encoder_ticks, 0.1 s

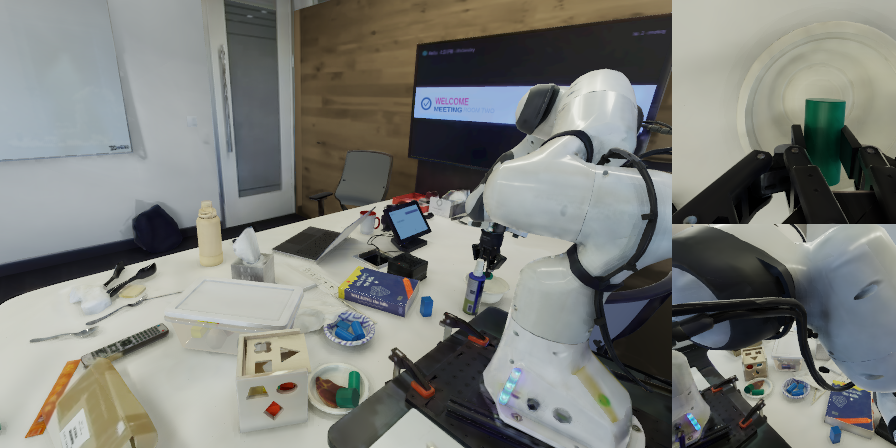R joints -73 57 14 -92 -20 146 -120, 330 -578 92, 0 1 -100, -94 33 0, 29. Camera -99 561 659, 68 -64 -34, -67 -74 3
1214,2691,2203,1006,1823,3705,678,29

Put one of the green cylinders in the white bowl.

1225,2731,2193,1033,1817,3721,684,0
